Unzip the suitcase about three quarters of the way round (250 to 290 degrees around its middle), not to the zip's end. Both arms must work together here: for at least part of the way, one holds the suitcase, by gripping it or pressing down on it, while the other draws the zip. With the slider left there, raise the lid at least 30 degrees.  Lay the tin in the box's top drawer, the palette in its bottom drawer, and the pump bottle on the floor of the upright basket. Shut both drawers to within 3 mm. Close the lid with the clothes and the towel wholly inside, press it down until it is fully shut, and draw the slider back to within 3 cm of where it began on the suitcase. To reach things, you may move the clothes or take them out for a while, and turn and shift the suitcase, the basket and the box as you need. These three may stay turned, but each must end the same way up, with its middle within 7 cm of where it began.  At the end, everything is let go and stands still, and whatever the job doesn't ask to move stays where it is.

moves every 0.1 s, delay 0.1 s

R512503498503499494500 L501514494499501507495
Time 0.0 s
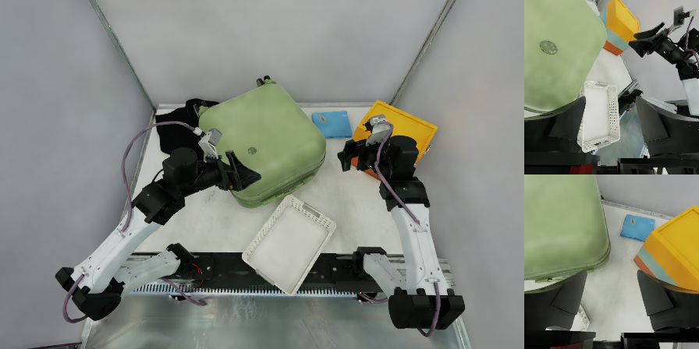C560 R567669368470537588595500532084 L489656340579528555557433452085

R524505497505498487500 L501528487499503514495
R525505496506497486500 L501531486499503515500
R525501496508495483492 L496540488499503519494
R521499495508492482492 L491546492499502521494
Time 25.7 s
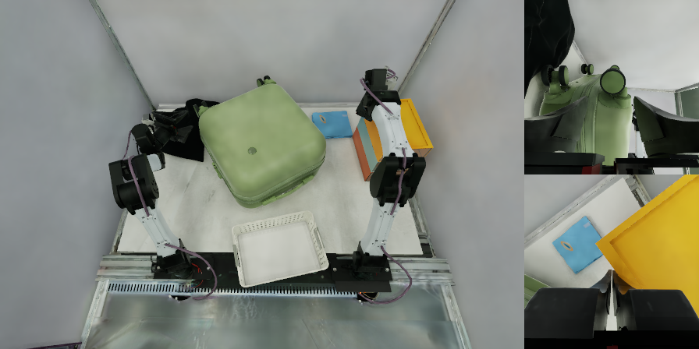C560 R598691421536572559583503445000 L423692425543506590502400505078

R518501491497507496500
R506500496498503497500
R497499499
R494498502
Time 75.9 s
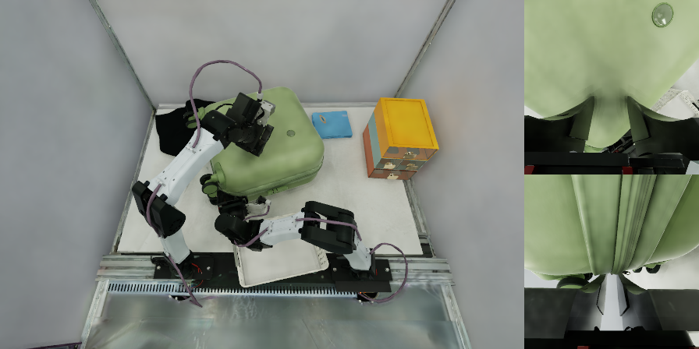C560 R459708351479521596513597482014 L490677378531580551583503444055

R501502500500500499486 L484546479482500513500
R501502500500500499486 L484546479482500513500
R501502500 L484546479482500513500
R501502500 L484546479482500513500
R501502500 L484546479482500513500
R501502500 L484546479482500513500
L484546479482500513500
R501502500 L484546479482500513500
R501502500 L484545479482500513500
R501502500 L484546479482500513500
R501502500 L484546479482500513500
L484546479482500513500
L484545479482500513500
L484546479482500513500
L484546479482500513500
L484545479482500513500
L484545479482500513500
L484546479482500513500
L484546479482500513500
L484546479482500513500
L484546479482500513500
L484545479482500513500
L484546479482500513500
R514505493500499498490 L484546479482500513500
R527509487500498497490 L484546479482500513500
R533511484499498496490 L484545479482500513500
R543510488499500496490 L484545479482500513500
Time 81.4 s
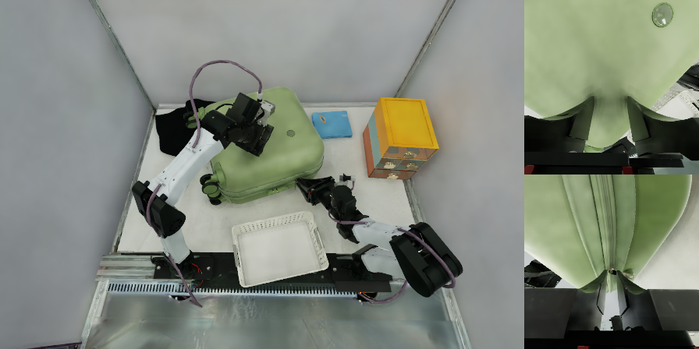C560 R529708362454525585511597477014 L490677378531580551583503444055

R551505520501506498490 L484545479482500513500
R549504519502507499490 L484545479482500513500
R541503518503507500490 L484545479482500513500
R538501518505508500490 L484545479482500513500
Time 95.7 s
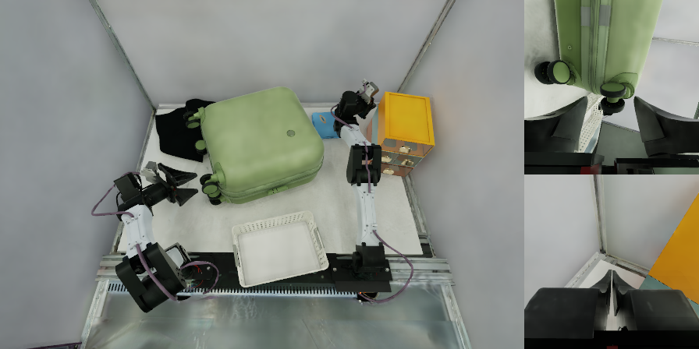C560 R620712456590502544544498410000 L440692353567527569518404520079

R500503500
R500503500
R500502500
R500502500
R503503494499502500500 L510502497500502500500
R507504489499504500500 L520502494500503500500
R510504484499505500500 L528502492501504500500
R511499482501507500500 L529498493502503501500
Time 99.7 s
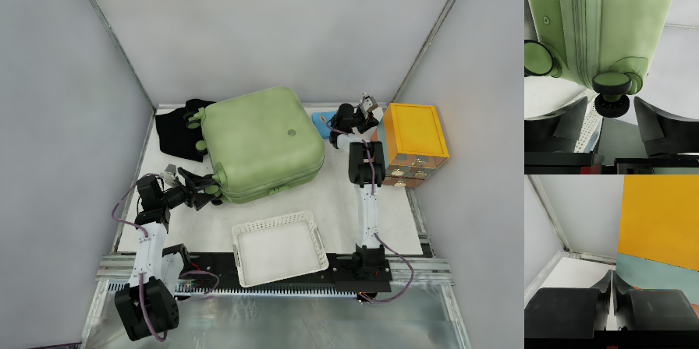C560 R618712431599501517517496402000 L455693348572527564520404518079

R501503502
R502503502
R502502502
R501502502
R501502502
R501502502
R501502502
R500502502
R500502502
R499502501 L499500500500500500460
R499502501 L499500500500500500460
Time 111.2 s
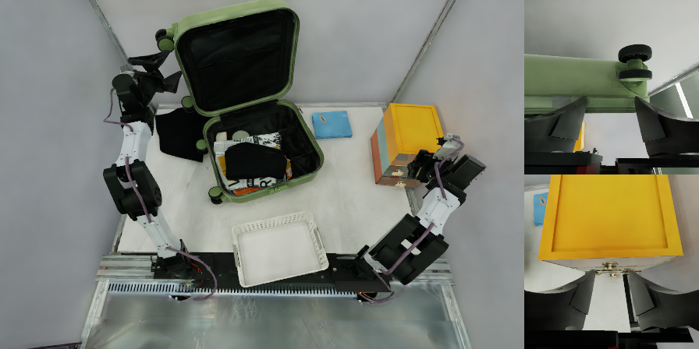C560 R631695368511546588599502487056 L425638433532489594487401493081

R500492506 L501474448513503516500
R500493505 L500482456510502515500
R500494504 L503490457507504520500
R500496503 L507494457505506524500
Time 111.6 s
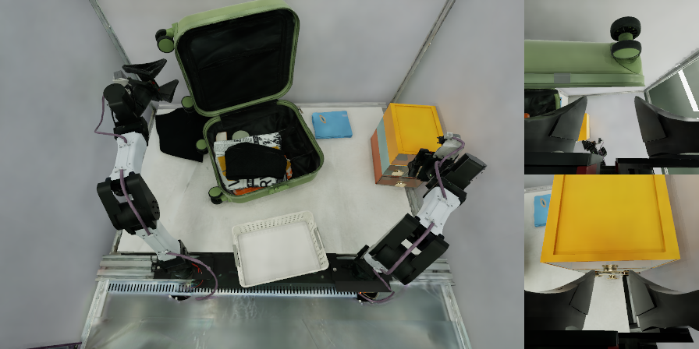C560 R631693369511545589599501487056 L424634422536486592495401487081

R499498502 L509503452502508529500
R499499501 L509507449500509531500
L510510448499509532500
L510515448497510532500
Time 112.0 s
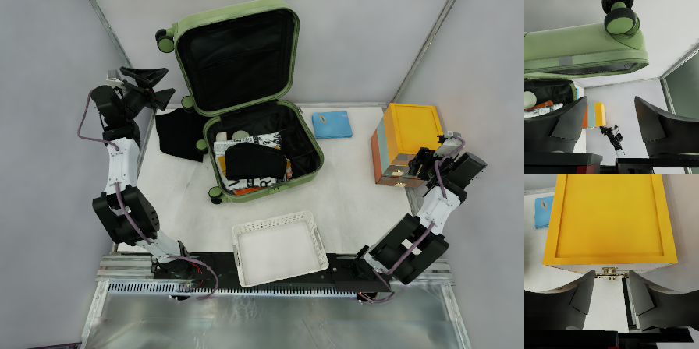C560 R631693369511544589599500487056 L426635409546497589517402488081

L510517448496510532500
L509515448497511532500
L509512448498511532500
L509512448498511532500
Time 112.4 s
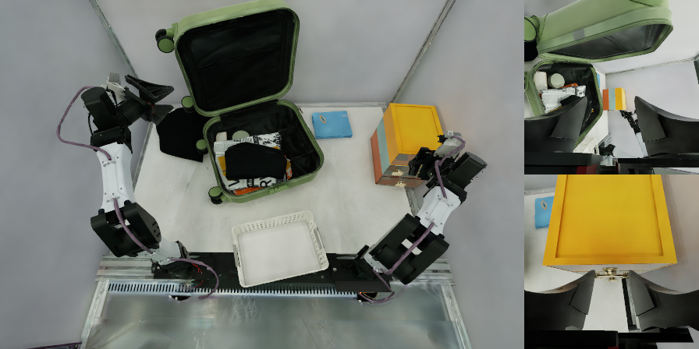C560 R631693369511544589599500487056 L428641398551514585538408492081

L510515453497511532500
L511518459497512532500
L514524471499515529493
L516529481501518527493
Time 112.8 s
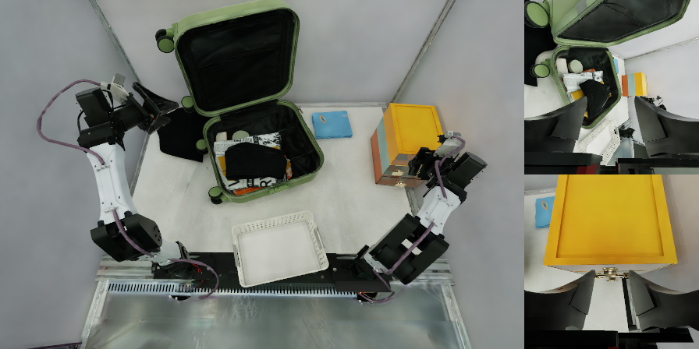C560 R631693369511544589599500488056 L430644387554531578560421490081

L519536495503521524486
L519539506504522523491
L519540512505523522485
L519537514507524522490
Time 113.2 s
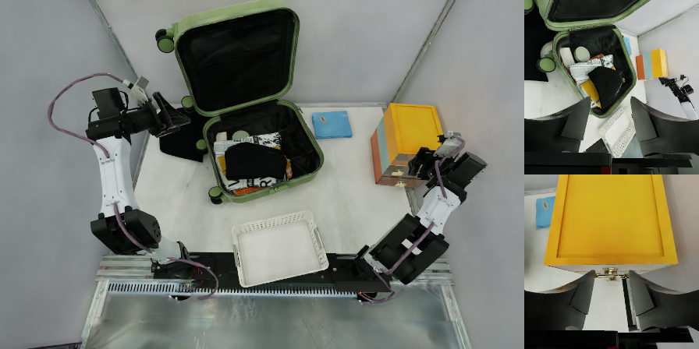C560 R631693369511544589599500488056 L437655385562543566570432478066

L519534515509524521485
L518532515509524521491
L519533514509524521485
L519533514509525520490
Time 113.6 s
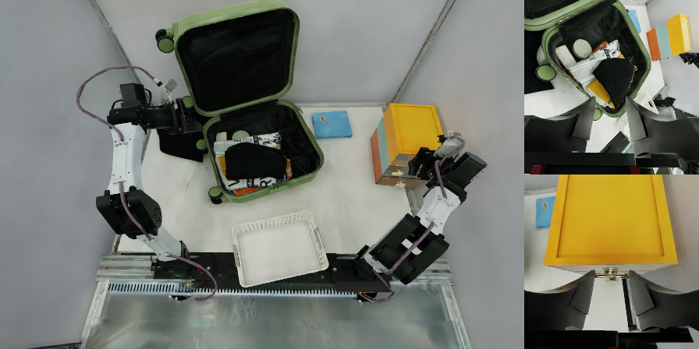C560 R631693369511544589599500488056 L445667390569552551572445459049

L518534514509525520485
L518534514508525520491
L517535514508525520485
L517534512508525519491
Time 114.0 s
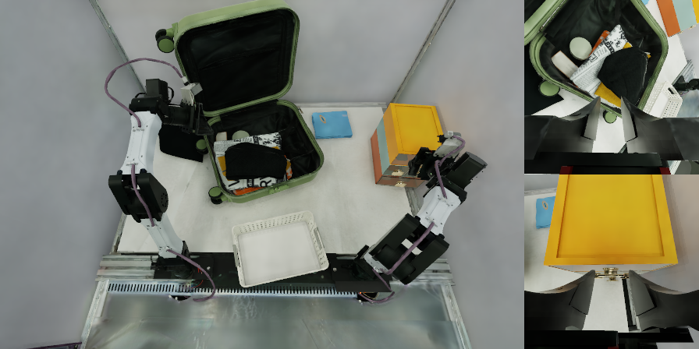C560 R631693369511544589599500488056 L452678396570561537568458440033

L517535511507525519485
L516535510507526519491
L515534508506526519486
L513532504506525518491
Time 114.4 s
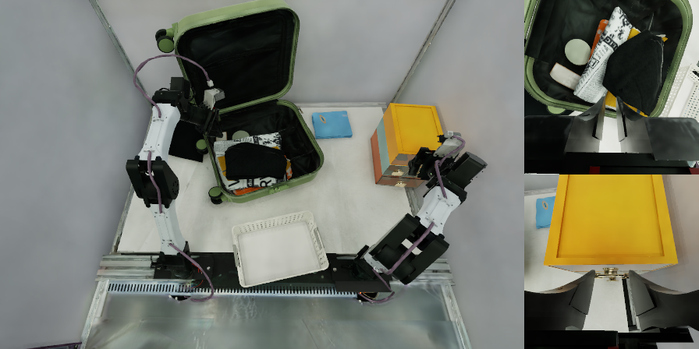C560 R631693369511544589599500488056 L460689401567570523557471423016

L507524500504519514494
L505516502504515512491
L503509506504512509491
L504507509504511508500
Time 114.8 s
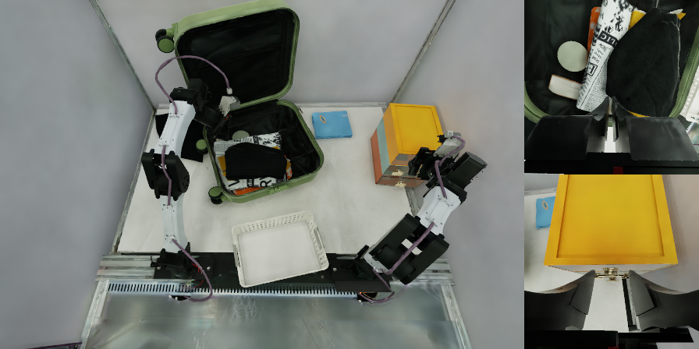C560 R631693369511544589599500488056 L464697404561578513545480413000

L505508506502510507500
L504508501501508507500
L503506499500507506500
L502504499500507505500
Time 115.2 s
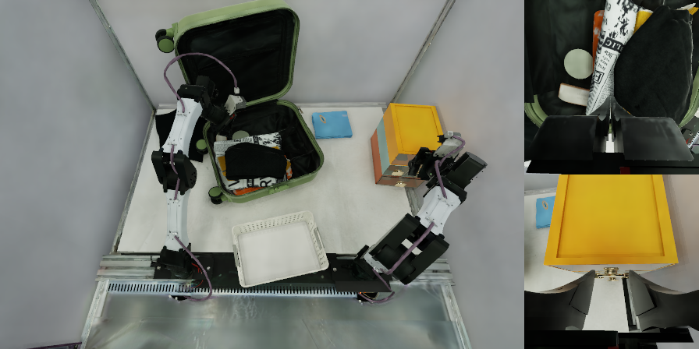C560 R631693369511544589599501488056 L466700407559580511540483410000

L502503501501507505500
L502505500500506505500
L500506495498506505500
L499503493498505504500
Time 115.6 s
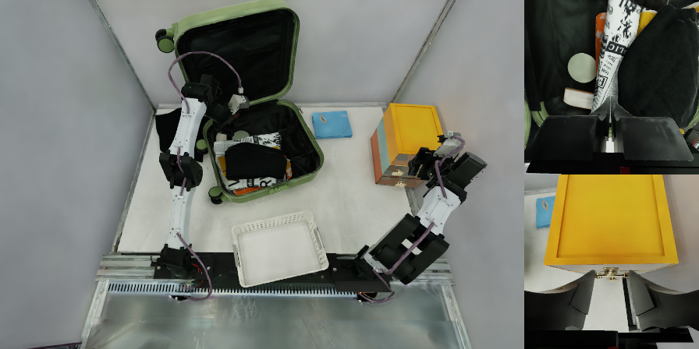C560 R631693369511544589599501488056 L468701409557582511537486408000

L498501492498504503500
L497499493499503503500
L498498496500503502500
L498499497500503502500
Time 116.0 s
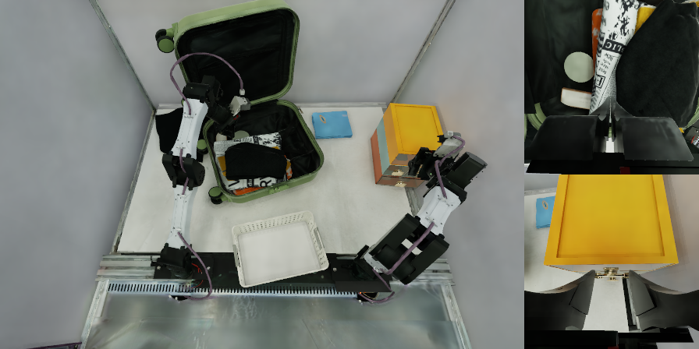C560 R631693369511544589599501488056 L468702408556583509536485408000

L500499499
hold
hold
hold
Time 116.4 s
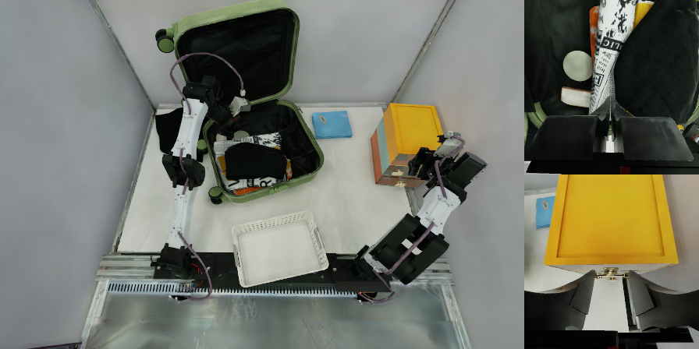C560 R631693369511544589599501488056 L468701407555583508534486407000

R500500500500501500460 L500500501500500500500
R500500500500501500460
R500500500500501500460
R501500500500501500461
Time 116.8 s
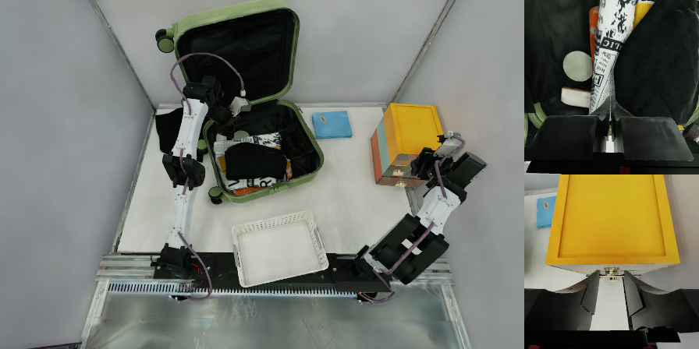C560 R631693369510544589599501488039 L468701407555583508534486407000

R501500500500501500461
R501500500500501500461
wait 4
R497500501500498500490 L502508504501500500500
R494500501500494501490 L504514508501501501500
R494500501500494501490 L504514508
R494500501500495501490 L503509507
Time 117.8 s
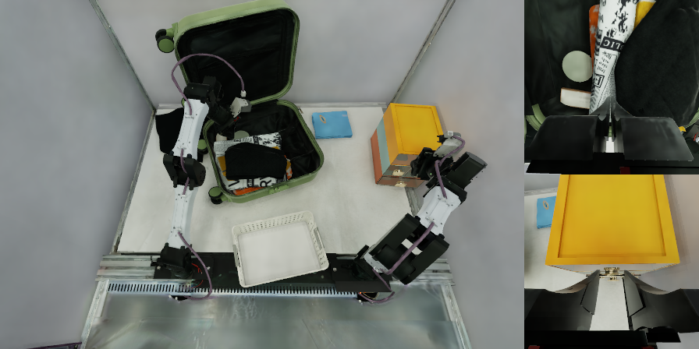C560 R631693369510545589599501488039 L468704408554584506534485407000

R494500501501495501490 L503502506503501500500
R494500501501495501490 L502498505504501500500
R494500501501495501490 L501497505503501500500
R494500501501495501490 L501497504503500500500
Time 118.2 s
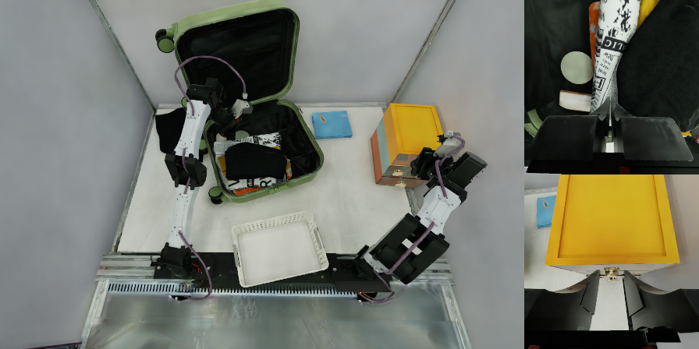C560 R631693369510545589599501488039 L468706408554584506534485407000

R494500502501495501490 L501497503
R493500502501495501490 L501498502
R493500502501495501490 L501498501
R494500501501496501490 L501498500
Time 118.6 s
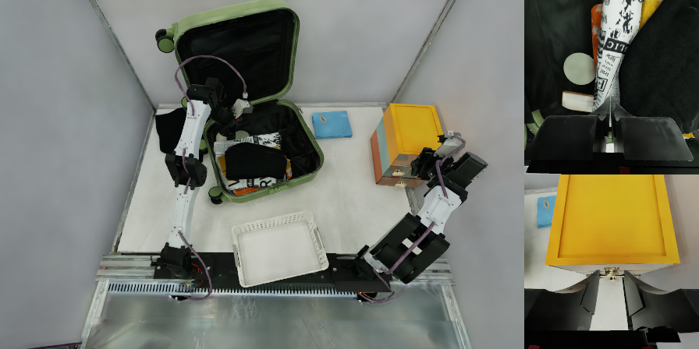C560 R631693369509545589599501489039 L469706409554584508534487407000

R494500501500496501490 L500498500
R494500501500497501490 L500498499
R494500501 L500498499
R495500501 L500498499
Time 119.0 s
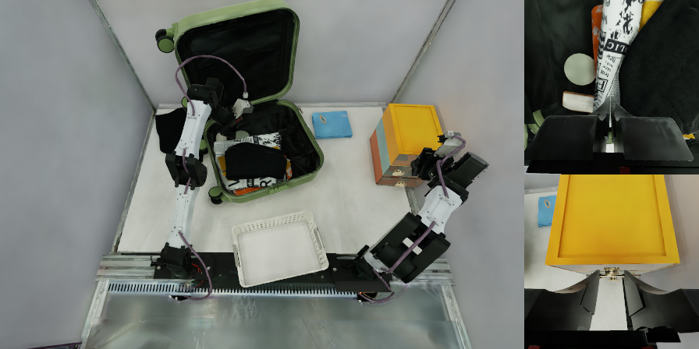C560 R631693369508544589600501490039 L469706409554584508533487407000

R495500501
R495500501
R495500501
R496500501
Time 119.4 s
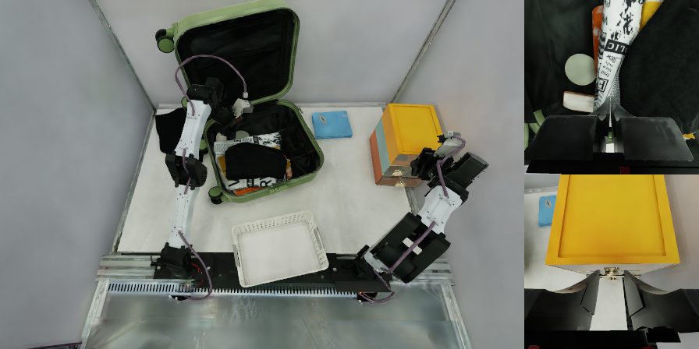C560 R630693369508544589600501491039 L469705410554584508533488407000

R496500501
R497500500
R497500500
R497500501
R498500500 L500500500
R498500500 L500501502
L501504504501500499500
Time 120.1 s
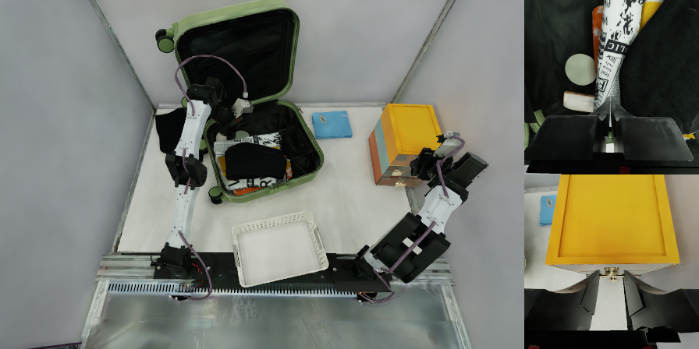C560 R630693370507544589600501492039 L469705410554584508533488407000

L502507505
L502511506503500499500
L502516506504500499500
L501523501502499499500
L499529488496499500500
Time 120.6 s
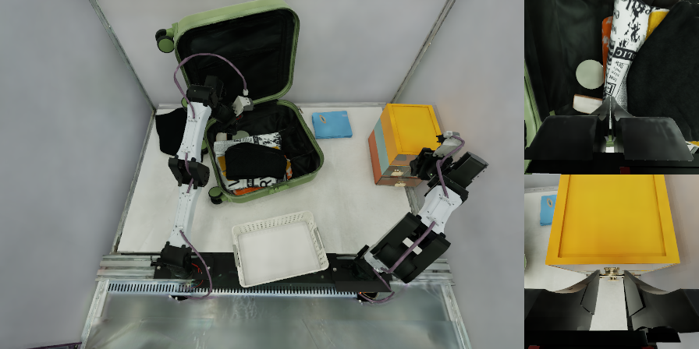C560 R630693370507544589600501492039 L470706413555582514533494406000

L498523487499499499500
L498520488
L498518489
L497517489
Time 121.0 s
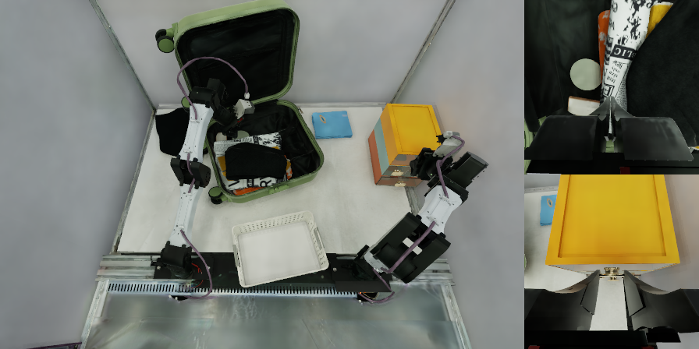C560 R630693370507544589600501492039 L470708413555583511533491406000

L497516490
L497512490503499498500
L497507490504499498500
L497504491505499498500
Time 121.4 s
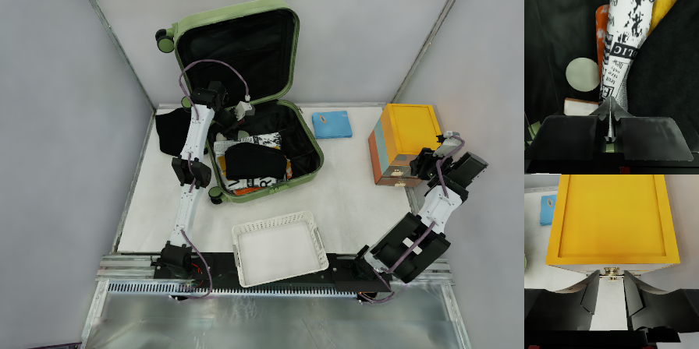C560 R630693370507544589600501492039 L470711412554584509533489406000

L498504491506499498500
L497504491506499498500
L497504491506499498500
L497504491506499498500
L497504491506499498500
L497504491506499498500
L498504491506499498500
L497504491506499498500
L497504491506499498500
L497504491506499498500
L497504491506499498500
L497504491506499498500
L497504491506499498500
L497504491506499498500
L497504491506499498500
L497504491506499498500
L497504491506499498500
L498504491506499498500
L497504491506499498500
L497504491506499498500
R498500501501498501490 L498495492497500501500
R496500501501495501490 L497492484493500501500
R494499502501492501490 L494490474489500502500
R492499502502490501490 L493485468488500502500
R493499502502489501490 L493483466489500502500
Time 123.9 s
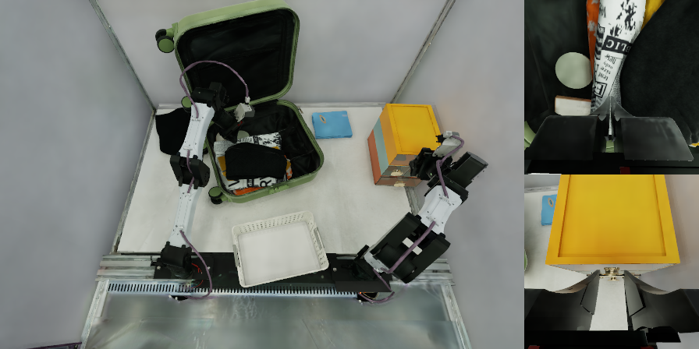C560 R629693370505545589600501493039 L469711408553585502534482408000

R496499503502489501490 L492485463489500502500
R499499503502490500490 L497498487499500500500
R500499503502491500490 L502508511509500498500
R501499502502492500490 L507516534519499495500
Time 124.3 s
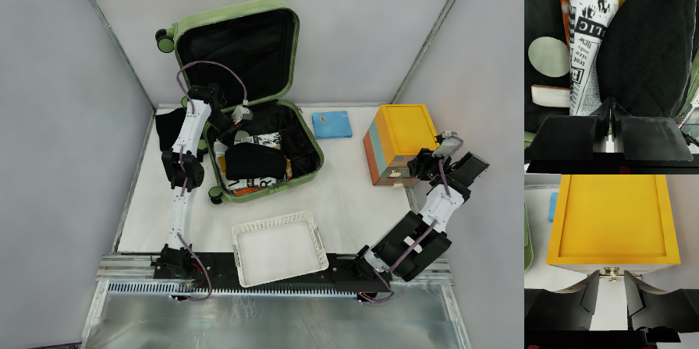C560 R627693370499544590600503500039 L467707399551586495534474410000

R501499502502494500490 L509518545525499494500
R501499502502495500490 L508524538515500498500
R501499503502496499490 L507528531505500502500
R502499502502496499490 L507534519499500503500
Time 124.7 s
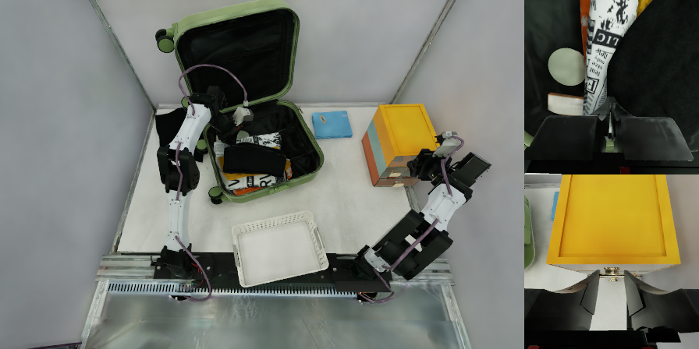C560 R627693370496544590600503503039 L469710409554584510534489407000

R502499503501496499490 L505549503492500503500
R502499502501497499490 L503549476483500500500
R502499502 L505537469481499496500
L509529469479499493500
